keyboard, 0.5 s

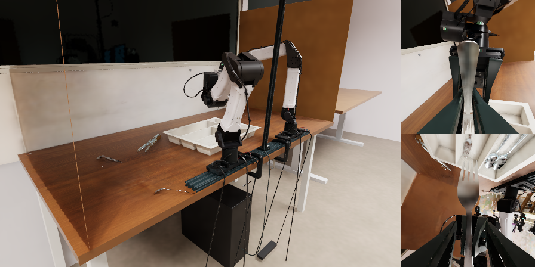R 105 175 1206, -55 54 -63, 83 27 -49, 41. L 100 152 1188, 37 -8 92, 91 23 -35, 12. Camera 428, 0 31 95, 100 0 0

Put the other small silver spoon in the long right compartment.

R> d27 r25 w30 e1 l1 L> a11 f10 s16 k5 j3 x12
